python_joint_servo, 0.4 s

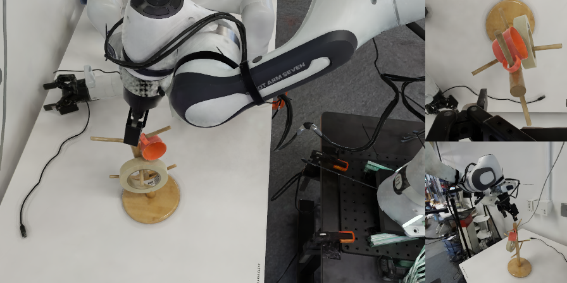R joints 4 8 -1 -111 -4 134 7, 654 26 384, 25 -4 -97, 3 100 -4, 87. Camera 441 471 1066, 7 -52 -85, -99 -13 0
arm.servo_j([0.078, 0.146, -0.025, -1.945, -0.062, 2.337, 0.123])
arm.gripper.move(0.087)

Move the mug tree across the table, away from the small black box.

arm.servo_j([0.052, 0.215, -0.021, -1.852, 0.004, 2.271, 0.074])
